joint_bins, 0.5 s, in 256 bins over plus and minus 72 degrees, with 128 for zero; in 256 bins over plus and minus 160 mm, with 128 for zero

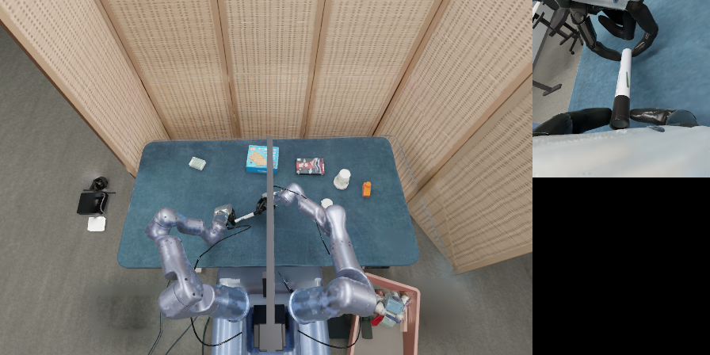R joints 80 -111 55 -39 73 45 -115, 409 59 64, -53 68 -51, 75 10 -65, 15, tips -1 99 108, -14 119 136, -23 79 97, -35 84 75, -51 82 66. L joints -62 -88 -15 -92 -19 53 51, 376 164 27, -22 -52 -82, 90 22 -38, 14, tips -3 95 113, 14 115 138, 21 81 92, 35 87 77, 51 83 66. Camera -84 -2 1319, 48 2 -88, 2 -100 -1

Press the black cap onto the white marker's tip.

129 127 128 129 126 127 130 88 127 127 131 128 134 130 128 128 128 128 128 128 128 128 128 127 128 127 129 126 128 129 0 128 128 128 128 128 128 128 128 128 128 128 128 128 128 128
